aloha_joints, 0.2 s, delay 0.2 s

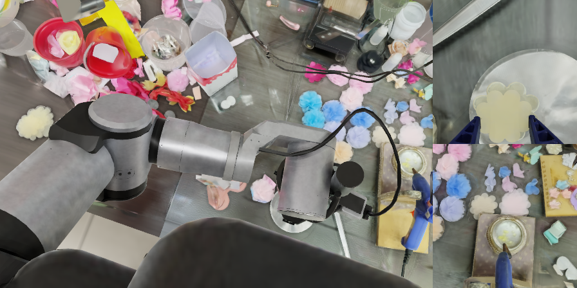R joints 3 -61 -19 -140 -62 84 -72, 343 -321 233, 56 14 -82, 27 -96 2, 103. L joints -60 7 -69 -81 49 79 100, 259 -115 21, -1 -20 -98, -100 5 0, 36. Camera 141 21 869, 20 7 -98, 32 -95 0
[-1.050, 0.130, -1.199, -1.415, 0.849, 1.378, 1.748, 0.35, 0.054, -1.065, -0.328, -2.441, -1.079, 1.462, -1.249, 1.00]

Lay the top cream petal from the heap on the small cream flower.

[-1.048, 0.131, -1.200, -1.421, 0.848, 1.380, 1.744, 0.45, 0.054, -1.065, -0.328, -2.441, -1.079, 1.462, -1.249, 1.00]
